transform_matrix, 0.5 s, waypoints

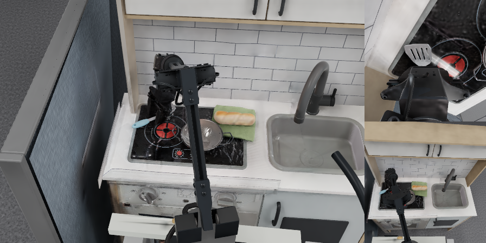R 367 154 80, -16 19 -97, -80 -61 1, 34. Camera -405 -10 900, 68 9 -73, 12 -99 -1
matrix: 0.584 -0.796 -0.160 0.367 -0.772 -0.606 0.194 0.154 -0.251 0.010 -0.968 0.080; gripper: 0.034

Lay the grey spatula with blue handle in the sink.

matrix: 0.587 -0.796 -0.147 0.368 -0.771 -0.605 0.200 0.154 -0.248 -0.004 -0.969 0.084; gripper: 0.000
